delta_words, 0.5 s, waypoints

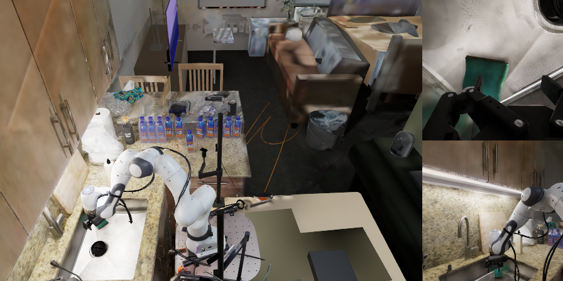R -709 1575 1117, -12 99 6, -57 -2 -82, 79. Camera 1626, 0 63 78, 100 0 0

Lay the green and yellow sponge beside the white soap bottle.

R right 9 up 16 away 34 tipaway 3 cw 3 tipleft 2
